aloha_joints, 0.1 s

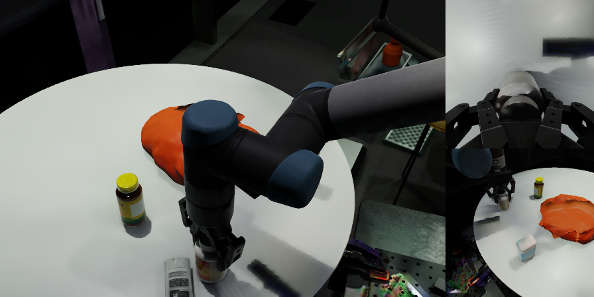R joints -179 -88 123 -124 -90 106, 434 142 55, 0 0 -100, -96 26 0, 53. Camera 156 560 736, 39 -64 -66, -85 -52 0
[-3.122, -1.540, 2.139, -2.171, -1.573, 1.857, 0.62]

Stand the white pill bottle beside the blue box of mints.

[-3.124, -1.550, 2.132, -2.154, -1.573, 1.855, 0.15]
